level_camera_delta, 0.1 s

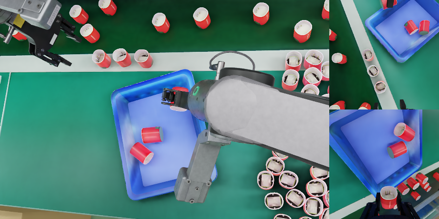R -138 619 186, -44 83 33, -85 -50 12, 29. L -358 612 301, 31 94 -15, -42 0 -91, 43. Camera 707, -25 93 25, 97 26 0

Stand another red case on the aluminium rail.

R513505518486533521487 L500500500500500500501
